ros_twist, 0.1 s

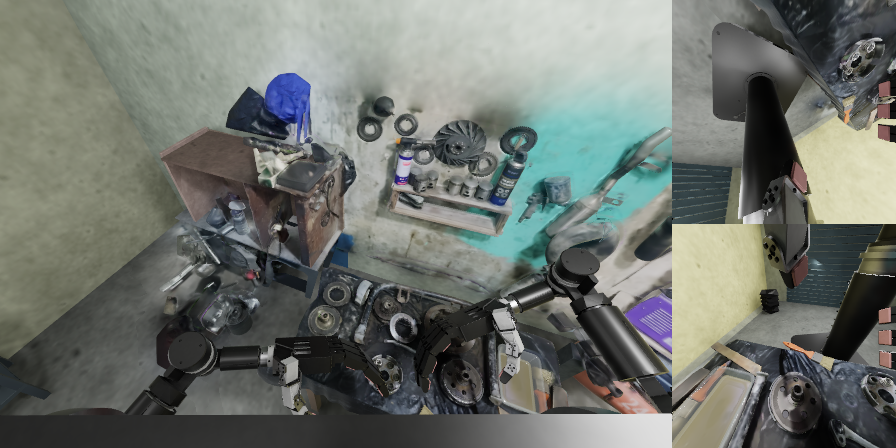R 306 -354 218, -88 43 20, 1 44 -90, 117, tips -38 84 168, 68 210 227, 67 238 202, 64 257 170. L 250 22 180, -77 -61 18, -30 60 74, 122, tips -35 -91 164, 69 -223 214, 65 -250 189, 61 -267 155. Base. Camera 108 -2 929, 71 0 -71, 0 -100 0

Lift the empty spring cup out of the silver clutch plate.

right_twist: {linear: {x: 0.000, y: 0.000, z: 0.000}, angular: {x: 0.00, y: 0.00, z: 0.00}}
right_gripper: {position: 0.117}
right_thumb: {thumb_x: 0.000, thumb_y: 0.000, thumb_z: 0.000}
right_index: {index_x: 0.000, index_y: 0.000, index_z: 0.000}
right_middle: {middle_x: 0.000, middle_y: 0.000, middle_z: 0.000}
right_ring: {ring_x: 0.000, ring_y: 0.000, ring_z: 0.000}
left_twist: {linear: {x: 0.000, y: 0.000, z: 0.000}, angular: {x: 0.00, y: 0.00, z: 0.00}}
left_gripper: {position: 0.122}
left_thumb: {thumb_x: 0.000, thumb_y: 0.000, thumb_z: 0.000}
left_index: {index_x: 0.000, index_y: 0.000, index_z: 0.000}
left_middle: {middle_x: 0.000, middle_y: 0.000, middle_z: 0.000}
left_ring: {ring_x: 0.000, ring_y: 0.000, ring_z: 0.000}
cmd_vel: {linear: {x: 0.048, y: -0.007}, angular: {z: 0.03}}
